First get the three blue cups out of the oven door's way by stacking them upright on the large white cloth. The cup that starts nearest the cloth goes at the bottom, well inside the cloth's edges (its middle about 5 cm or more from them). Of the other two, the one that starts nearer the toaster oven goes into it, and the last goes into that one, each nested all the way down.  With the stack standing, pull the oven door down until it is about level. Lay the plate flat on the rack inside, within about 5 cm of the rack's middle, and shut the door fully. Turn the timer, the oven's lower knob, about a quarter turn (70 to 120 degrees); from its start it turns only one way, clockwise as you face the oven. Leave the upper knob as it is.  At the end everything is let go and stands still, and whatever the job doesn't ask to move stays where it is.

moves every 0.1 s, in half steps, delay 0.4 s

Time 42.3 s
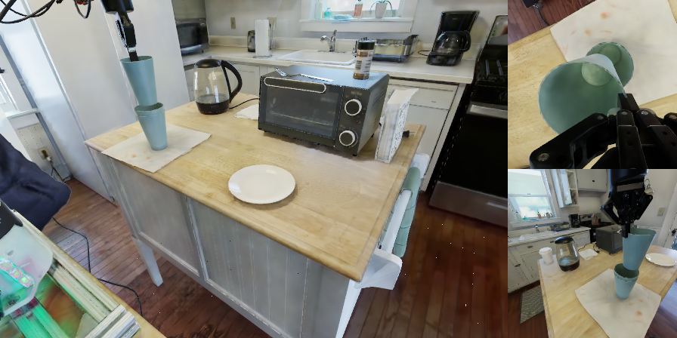C532 R409529455508599491448512584002e387435345

R494494519
R494494517
R494494517
R498496514
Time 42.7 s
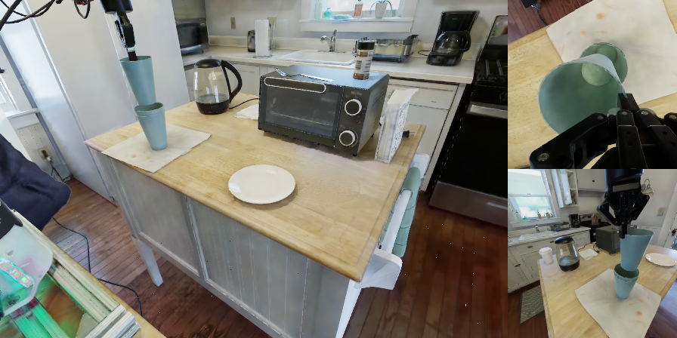C532 R408529456507599491448512584002e387436347

R499498508
hold
hold
R503498497
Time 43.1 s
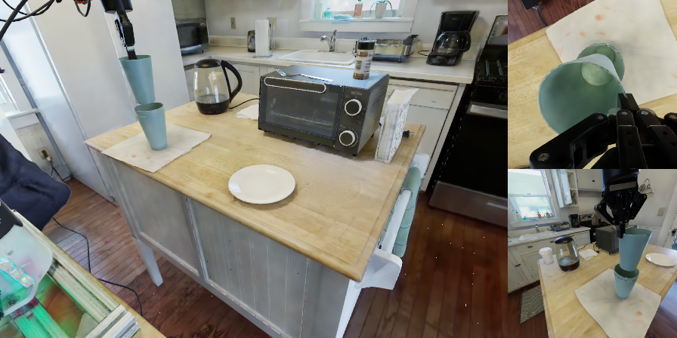C532 R406529458507599489447513584002e388436348

R501498496
hold
hold
hold
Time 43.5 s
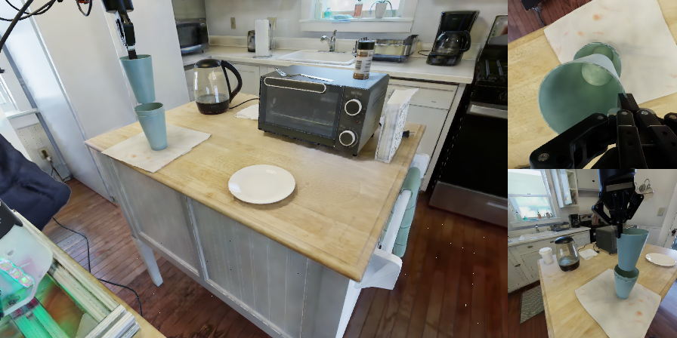C532 R407529459506599489447513584002e388437350

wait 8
R499502496
R499502496
R499502496
hold
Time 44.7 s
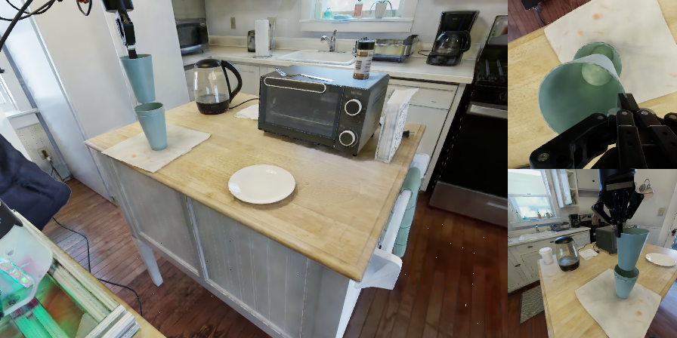C532 R407528459507599489447513584002e388437349

hold
hold
hold
R499530504
R500562506
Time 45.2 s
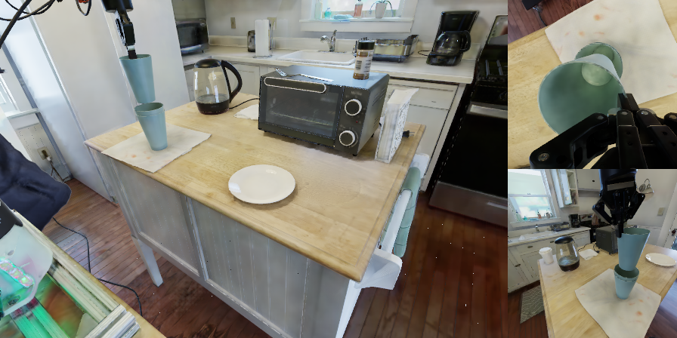C532 R407528458507599489447513584002e388437349

R499566508
R500584513
R501594515
R501594517
R500592519
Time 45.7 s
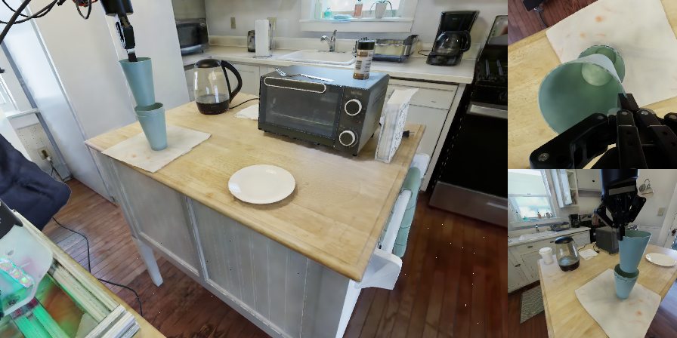C532 R406533457506599488447514584002e388437350

R500582519
R499570521
R500560519
R498548518
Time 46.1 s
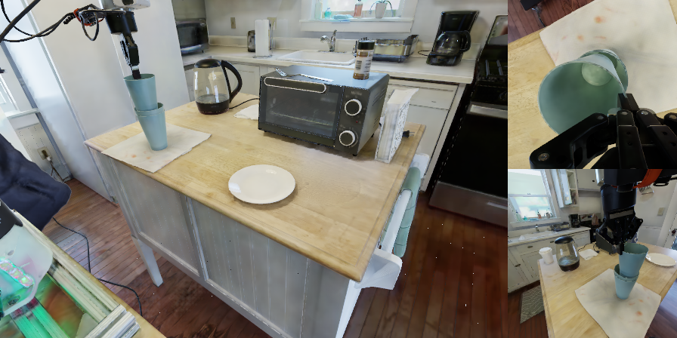C532 R407545456506599488446514583002e389438352

R498542518
R498536518
R498534518
R499532516
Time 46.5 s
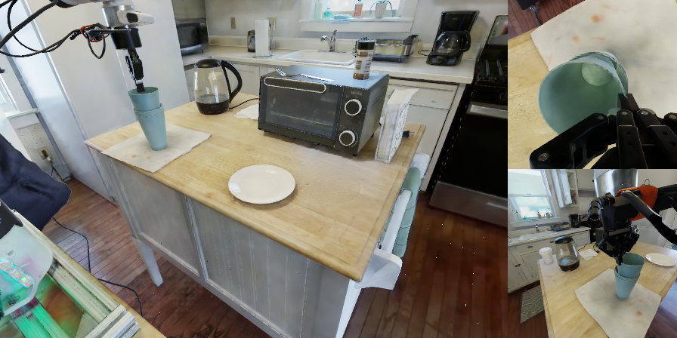C532 R407554456506599488446514583002e391439355

R499532516
R497532516
R497528516
R497522516
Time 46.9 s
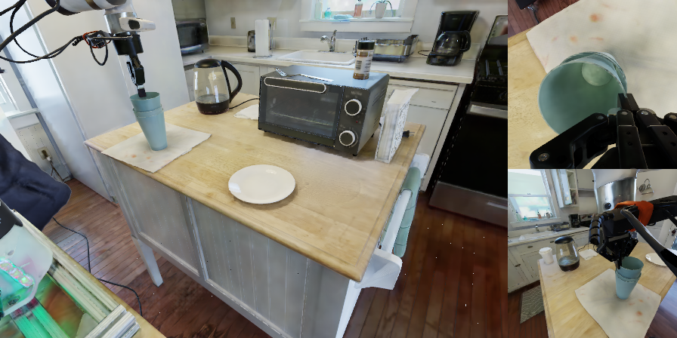C532 R407557457506599488446513583002e392440357

R497518516502502501532
R497516516502502501532
R497516516502502501530
R499514515503502499520
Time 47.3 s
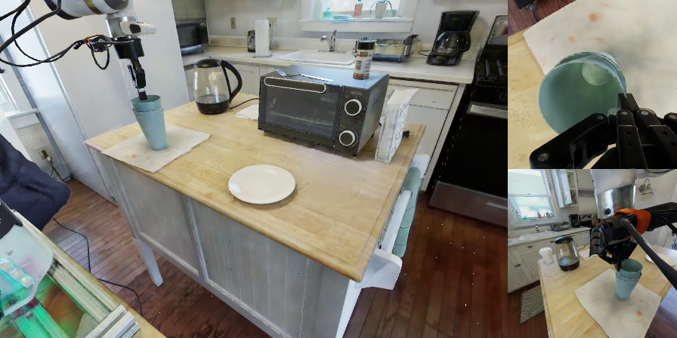C532 R407559457507599488446513583002e392441357

R500510513503502499511
R501504509
R500498506
R501494504
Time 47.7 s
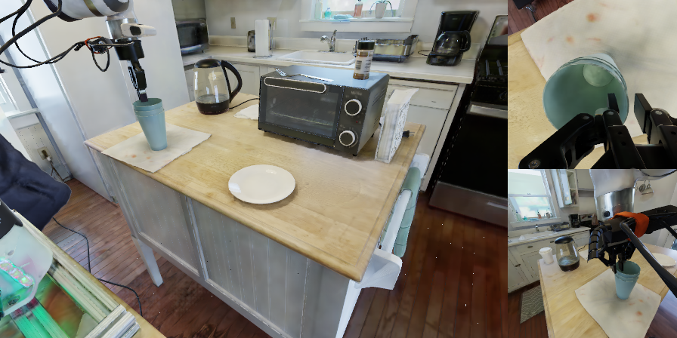C532 R406561457506599489447513584032e392441358

R501494504
R501496503
hold
hold
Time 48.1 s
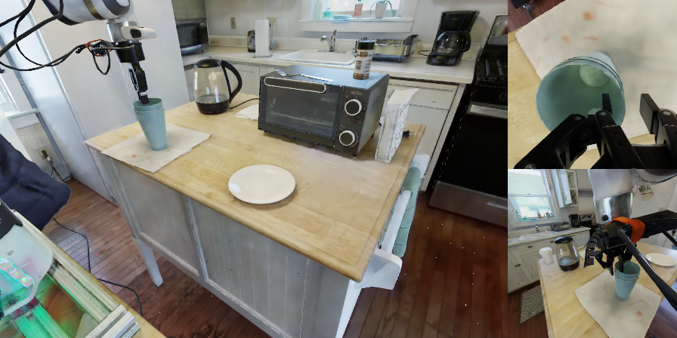C532 R406562458507599489447512584034e393441359

hold
hold
hold
hold
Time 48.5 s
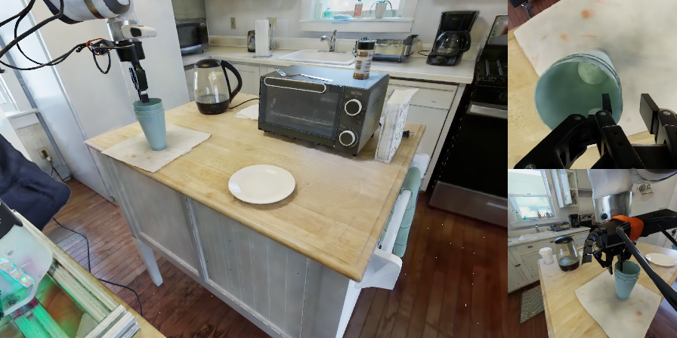C532 R407561459507599490447512584034e392441359

hold
R498464499502500501500
R497426503508502502500
R506404500521506507508
R513394492532508511508
R543412478537506510507
R568436466537506508500
R581458459535504507500
R587474459535504507500
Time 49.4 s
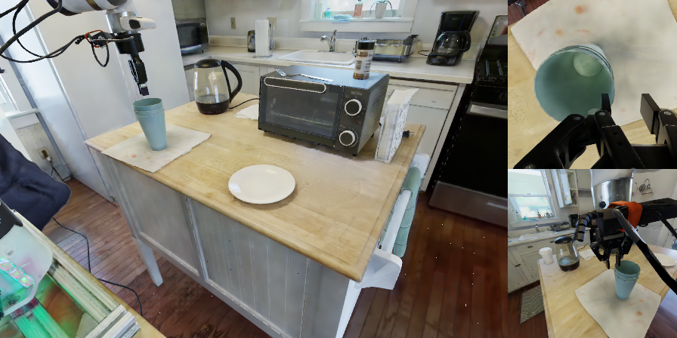C532 R407552462505600497450505586042e391439354

R588480462537504508500
R586480463538506506500
R586480463538506506500
R588478464539506504500
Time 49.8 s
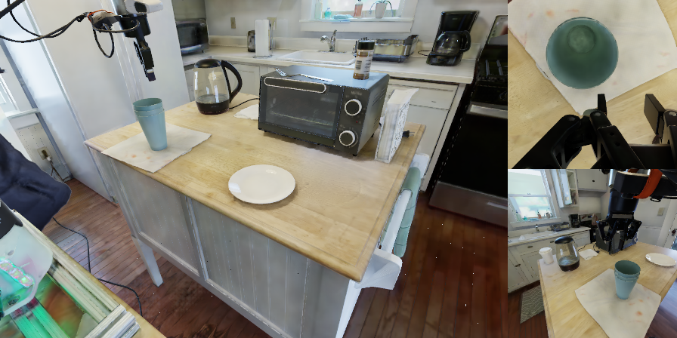C532 R419543461501599514454488588042e389435345

R587476465539506504500
R587478465539506504500
R589478466539506504500
R592482465537508502500
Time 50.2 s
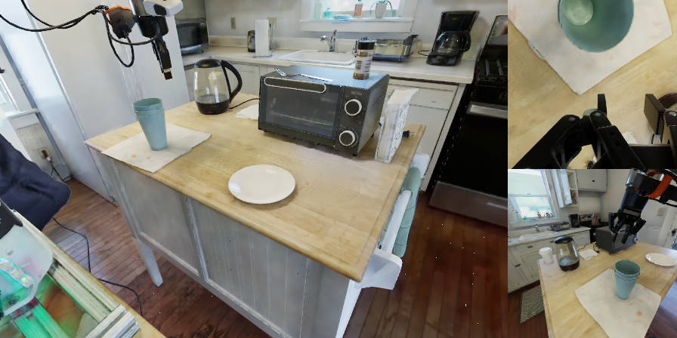C532 R432541459497595532458470586042e389434339

R593484465537508502500
R595486466537508502500
R597490469537508502500
R597494473535508501500
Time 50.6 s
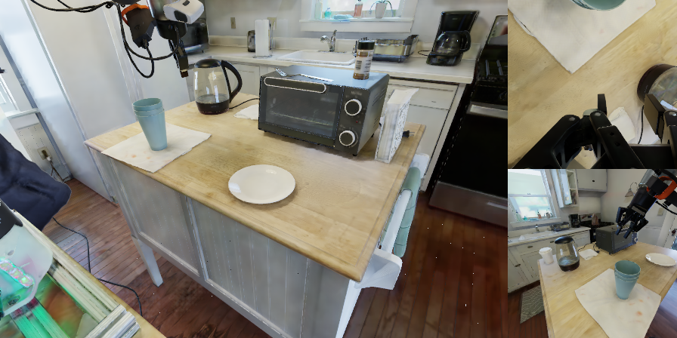C532 R446538457494587550464452580042e390434337

R596500477529518501500
R594502482522528503500
R593502486515538505500
R595504487511546504500
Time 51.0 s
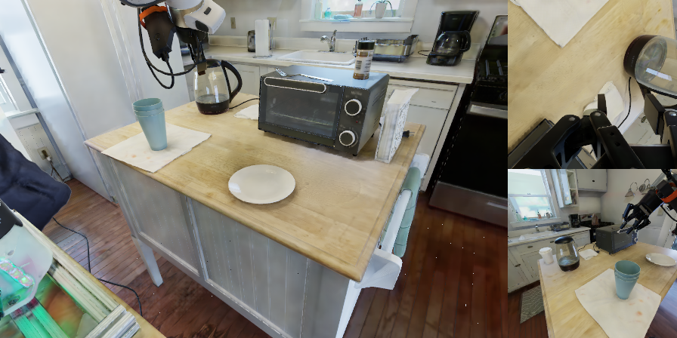C532 R460536453495575566469436571042e392434336

R597506486509550505500
R600508484508554507500
R603512481508556509500
R604514479508558509500
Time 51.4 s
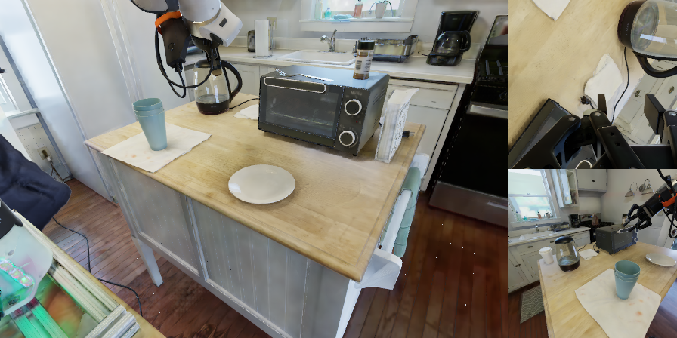C532 R473535451503568573484428568042e395435338

R606516478506558508500
R604518479506556508500
R579516484504542508500
R571516483504538506500
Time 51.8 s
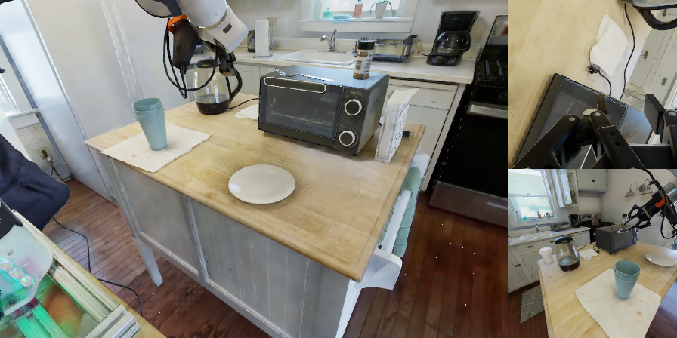C532 R485536449520566573504425566042e398436342

R567514482503536505500
R564514479503534505500
R559512481503530505500
R551512481503528505500
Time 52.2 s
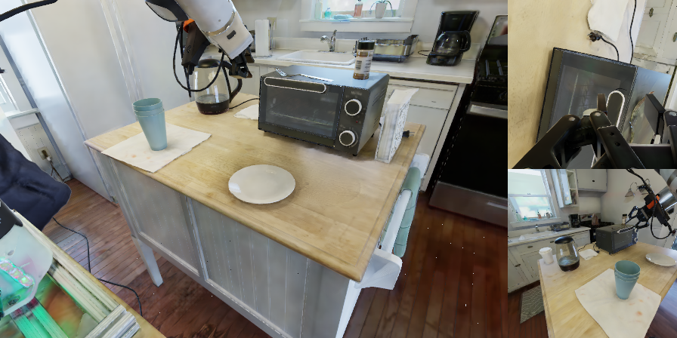C532 R496538448532565569521424561042e401438346

R544512481501526503500
R540512481501522503500
R535512482499520502500
R533510481499520502500
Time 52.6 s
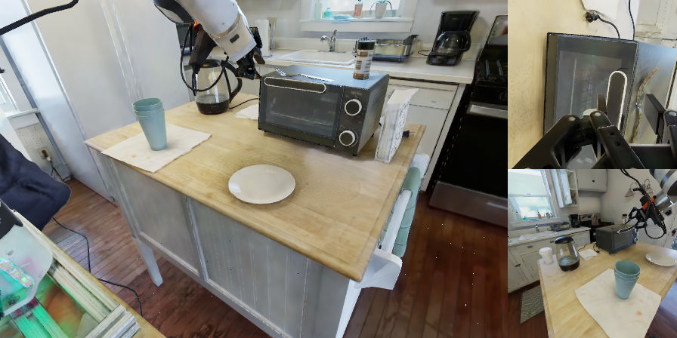C532 R503538447539564566530423556042e404440350

R534510480499520502500
R527510482499516502500
R520510483499514502500
R514508482499510502500
